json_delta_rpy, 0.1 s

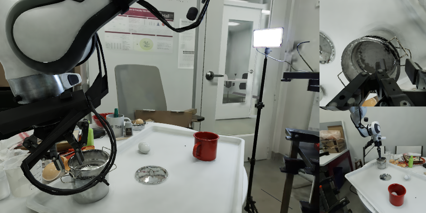R 699 181 102, -10 -23 -97, 66 71 -24, 36. Camera 345 485 323, 38 -90 -20, -92 -39 1

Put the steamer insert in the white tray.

{"arm": {"position": {"x": 0.6, "y": 0.3, "z": 0.2}}}
